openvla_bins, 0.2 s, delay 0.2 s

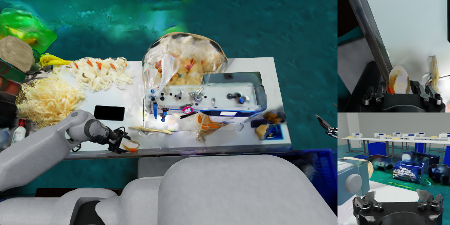R 601 -7 747, -47 -74 49, 87 -47 13, 88. L -181 149 885, 33 36 87, 26 -92 28, 48. Camera 945, 0 -28 -96

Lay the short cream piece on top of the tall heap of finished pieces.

125 129 129 127 133 122 236 119 123 125 129 126 124 98
